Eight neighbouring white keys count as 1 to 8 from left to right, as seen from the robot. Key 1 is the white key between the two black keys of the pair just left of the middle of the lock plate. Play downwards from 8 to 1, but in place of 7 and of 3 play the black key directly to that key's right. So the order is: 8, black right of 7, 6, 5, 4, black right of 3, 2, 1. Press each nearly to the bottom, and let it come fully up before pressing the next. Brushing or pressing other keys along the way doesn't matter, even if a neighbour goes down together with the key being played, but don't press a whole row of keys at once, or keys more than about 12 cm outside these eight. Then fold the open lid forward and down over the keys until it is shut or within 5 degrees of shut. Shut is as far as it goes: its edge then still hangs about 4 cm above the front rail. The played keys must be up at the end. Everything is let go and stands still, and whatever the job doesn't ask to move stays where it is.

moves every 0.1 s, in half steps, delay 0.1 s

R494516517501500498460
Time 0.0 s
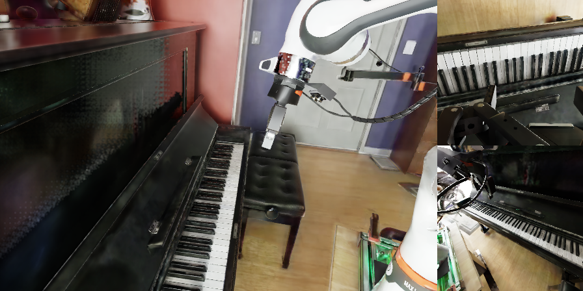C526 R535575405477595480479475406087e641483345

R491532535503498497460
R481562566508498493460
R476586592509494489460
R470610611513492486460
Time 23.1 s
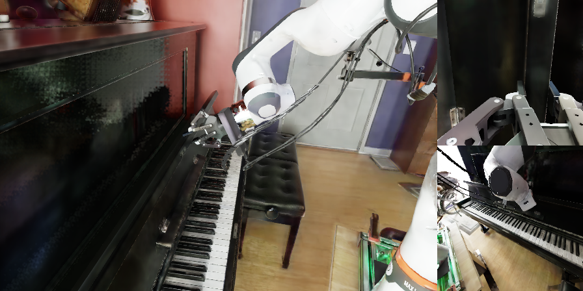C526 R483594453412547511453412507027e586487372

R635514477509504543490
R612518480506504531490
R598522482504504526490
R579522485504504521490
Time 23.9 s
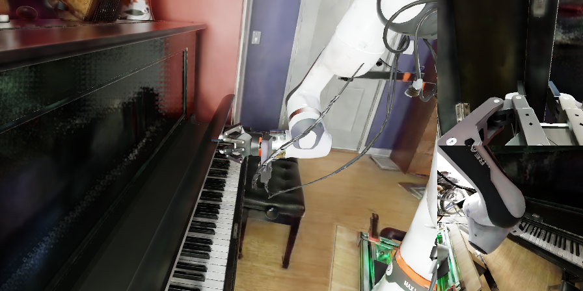C526 R503596450402512514488401501028e590488378

R542516490500502509490
R542516490500502509490
R544516489500502509490
R542516490500502509490
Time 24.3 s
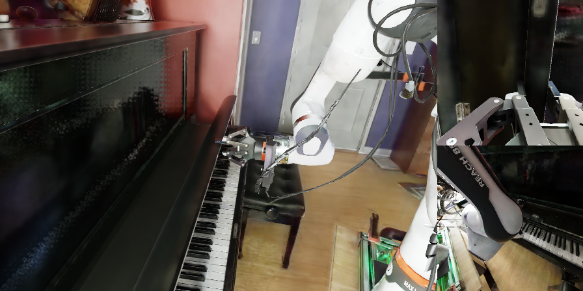C526 R506597450401506514494400500028e589489381

R537514490
R532512492
R527510493
R526510492
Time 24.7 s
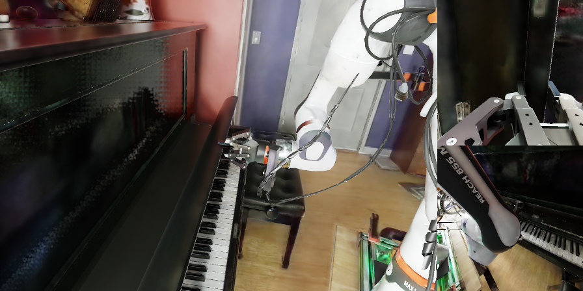C526 R508597450401502515498400500028e588491384

R525510494
R525510494
R523508493
R516504494
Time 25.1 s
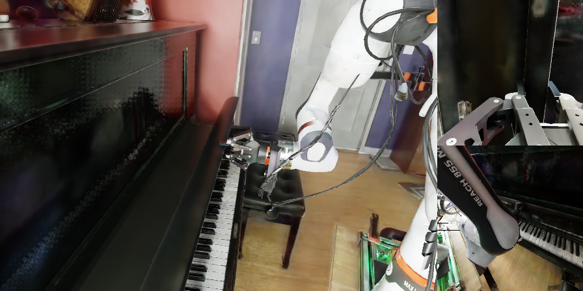C526 R509598449401502515498400499028e588491384

R509502495
R506500496
R504500495
R504500495
R504498495
R504498495
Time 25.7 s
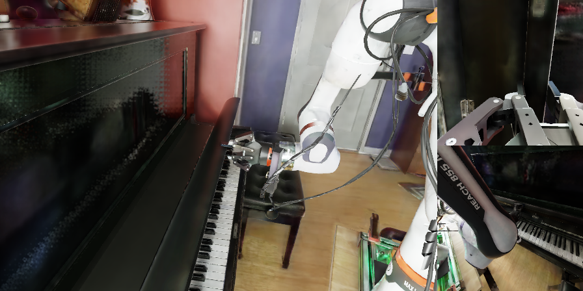C526 R510599449401503516497400500029e588491384

R502498496
R500496496
R500496496
R499496497
R499496497
R499496497498498499540
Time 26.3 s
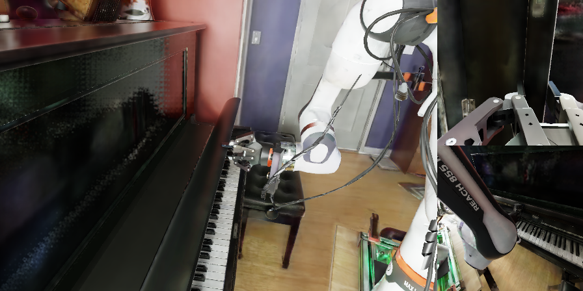C526 R511599449401503516497400500029e588491384

R499496497498498499540
R499496497498498499540
R497494497498498499540
R487492494497496501540
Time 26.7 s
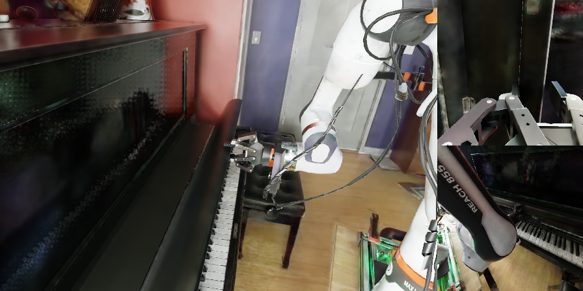C526 R513600449401504516496400500044e589491384

R480484495498496504539
R477482497500496504530
R477480497500496504522
R479484497500496504513
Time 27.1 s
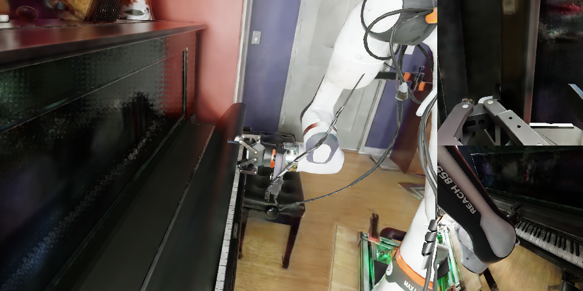C526 R513600449401505516495400501078e589491384

R484488497501498503505
R490492498
R490490498
R490490498
R490490498
R490490498
R492490499
R492490499
R492494499500500500500
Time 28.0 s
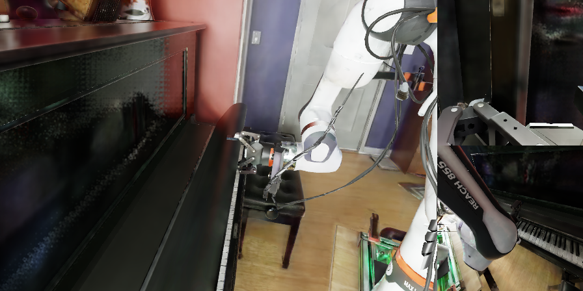C526 R511600449401505515495400500087e589491383

R493498501500500496500
R498508499497500492500
R504514500499500488500
R512524499498500486500
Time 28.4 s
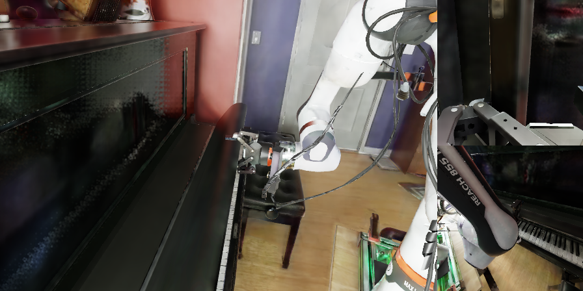C526 R510600449401506514494400501087e589490383

R518532499497500483500
R524544500496502479500
R529554498495502476500
R531562499496502474500
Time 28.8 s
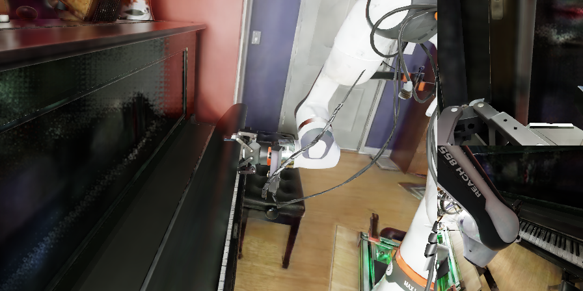C526 R510602448402512514489401501087e589490382

R533564499495502476500
R533564499495502476500
R533562499495502476500
R533564499495500476500
